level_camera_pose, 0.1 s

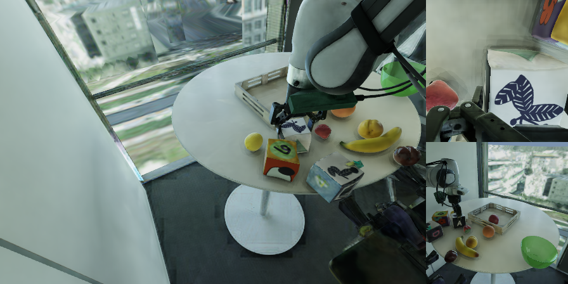R 194 438 462, 0 100 0, -100 -1 -2, 88. Camera 496, -8 70 71, 99 12 0
R549609365500600500400499498088

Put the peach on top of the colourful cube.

R550601364500600499400500498088
